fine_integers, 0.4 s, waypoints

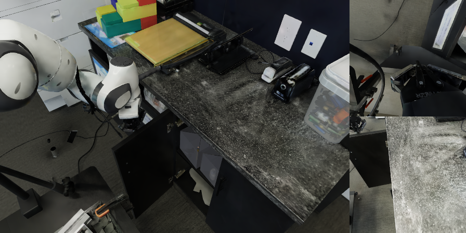R 524 372 -56, -2 -1 -100, 97 24 -2, 0. Camera 275 -223 763, 39 52 -76, 80 -60 0
52398,37194,-5584,-19289,-24714,288,0

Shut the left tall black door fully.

52072,31465,-5292,-16179,-27280,294,0
